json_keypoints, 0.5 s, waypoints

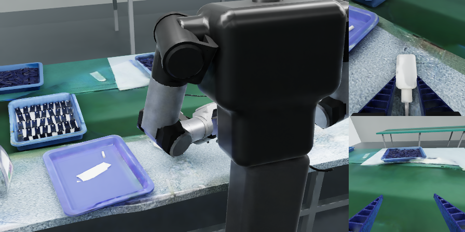R 541 -212 139, 95 15 -27, 15 -99 -3, 103. L 355 137 15, 65 45 -62, 57 -82 0, 41. Camera -875 506 888, 82 -26 -50, -30 -95 0
{"right": {"points": [427.2, -230.0, 171.1, 532.2, -151.2, 140.2, 550.4, -273.2, 136.9]}, "left": {"points": [277.6, 83.9, 89.7, 372.4, 112.4, 15.4, 337.9, 162.4, 15.3]}}

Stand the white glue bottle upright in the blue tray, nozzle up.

{"left": {"points": [278.5, 84.7, 110.2, 361.4, 129.5, 35.3, 350.0, 146.0, 35.2]}}
